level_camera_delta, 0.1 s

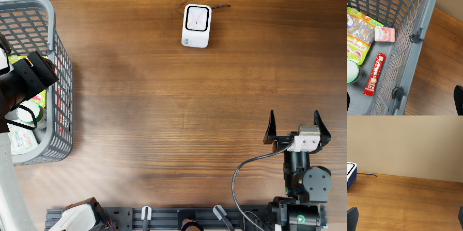R 297 704 219, 7 -1 100, 98 -17 -7, 101. L -307 568 266, -8 78 62, 88 -23 41, 96. Camera 904, -1 95 30, 100 1 0

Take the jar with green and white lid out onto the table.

L474497504495499500499
